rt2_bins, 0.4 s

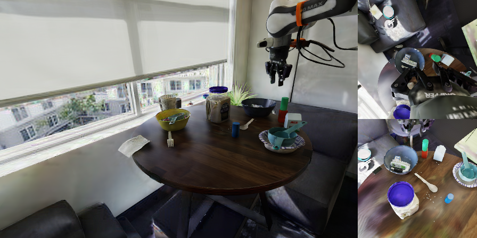R 587 -284 184, -1 -17 -99, -86 50 -7, 48. Camera 295 642 374, 68 -63 -37, -70 -71 -7

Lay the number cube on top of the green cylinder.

0 155 116 105 132 120 100 114
